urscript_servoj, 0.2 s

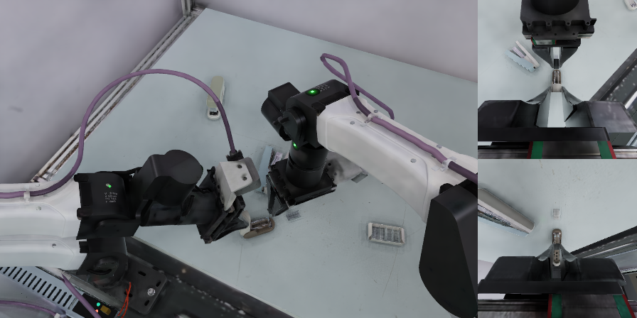R joints 56 130 111 -72 0 100, 220 85 66, -1 0 -100, -69 -73 0, 11. L joints -46 35 9 -6 -2 0, 170 134 76, 62 -60 -51, -70 -72 0, 22. Camera -120 -2 704, 52 25 -82, 44 -90 0
servoj([0.9845, 2.2720, 1.9448, -1.2501, -0.0007, 1.7388]) # right
rq_move(220) # right
servoj([-0.8048, 0.6028, 0.1635, -0.1019, -0.0324, -0.0052]) # left
rq_move(187) # left

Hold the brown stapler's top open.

servoj([0.9936, 2.2816, 1.9371, -1.2356, 0.0008, 1.7663]) # right
rq_move(230) # right
servoj([-0.8084, 0.5898, 0.1508, -0.0639, -0.0426, -0.0113]) # left
rq_move(222) # left
